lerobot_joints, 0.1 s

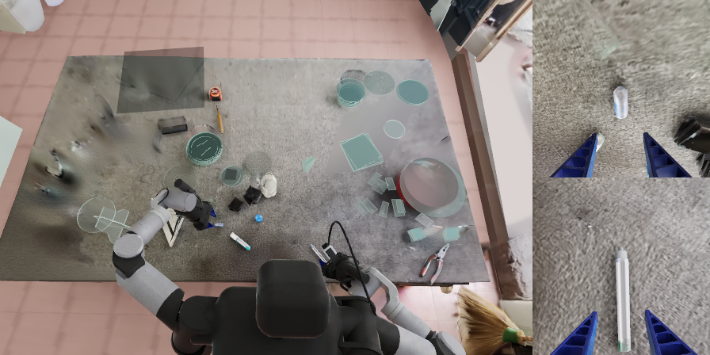R joints 27 -66 13 -144 -36 45 -84, 224 -220 62, 46 37 -81, 63 -78 0, 41. L joints -67 74 -80 -84 112 59 -8, 374 267 69, -5 -27 -96, 99 -16 -1, 41. Camera 77 31 1325, 38 0 -93, 1 -100 0
{"right_j1.pos": 27.0, "right_j2.pos": -66.2, "right_j3.pos": 12.6, "right_j4.pos": -143.6, "right_j5.pos": -36.2, "right_j6.pos": 44.7, "right_j7.pos": -83.7, "right_grip.pos": 40, "left_j1.pos": -67.4, "left_j2.pos": 74.1, "left_j3.pos": -80.0, "left_j4.pos": -84.0, "left_j5.pos": 112.1, "left_j6.pos": 58.8, "left_j7.pos": -8.3, "left_grip.pos": 40}

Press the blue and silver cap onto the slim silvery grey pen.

{"right_j1.pos": 24.2, "right_j2.pos": -64.1, "right_j3.pos": 15.0, "right_j4.pos": -141.8, "right_j5.pos": -35.2, "right_j6.pos": 46.0, "right_j7.pos": -84.2, "right_grip.pos": 41, "left_j1.pos": -66.6, "left_j2.pos": 72.8, "left_j3.pos": -80.1, "left_j4.pos": -82.7, "left_j5.pos": 111.9, "left_j6.pos": 57.7, "left_j7.pos": -7.8, "left_grip.pos": 41}
